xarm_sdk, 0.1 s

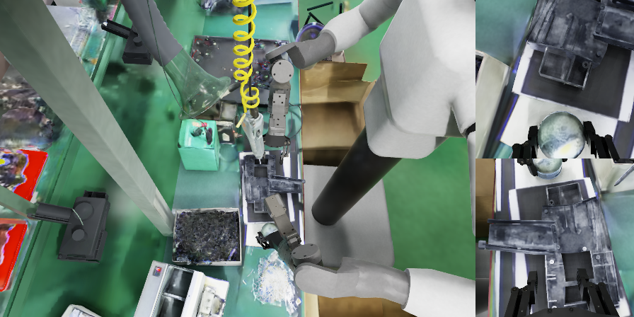R 289 35 72, 1 67 -74, 100 -1 0, 45. L 286 236 18, 25 -49 -84, -90 -44 0, 52. Camera 364 460 893, 3 -46 -89, -100 -7 0
right.set_servo_cartesian([288.7, 34.6, 72.0, -179.7, -42.2, 89.0])
right.set_gripper_position(527)
left.set_servo_cartesian([285.6, 235.9, 18.4, -179.8, -33.3, -63.8])
left.set_gripper_position(613)

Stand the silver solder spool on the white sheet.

right.set_servo_cartesian([287.4, 39.6, 67.5, -179.7, -41.7, 89.9])
right.set_gripper_position(518)
left.set_servo_cartesian([285.8, 235.8, 15.5, -179.7, -33.3, -63.6])
left.set_gripper_position(133)
